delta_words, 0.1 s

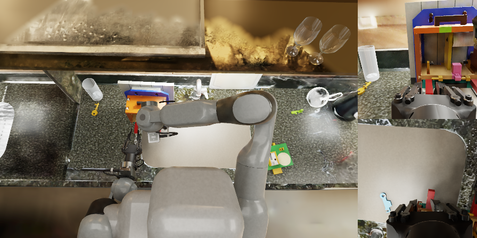R -64 1085 336, 9 98 19, -99 11 -9, 30. L -192 1106 328, 4 25 97, 100 2 -5, 31. Camera 1217, 1 94 33, 100 -1 0

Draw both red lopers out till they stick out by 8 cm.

R left 4 down 4 away 2 tipaway 1 cw 1 tipleft 1 open 1 L right 0 open 1
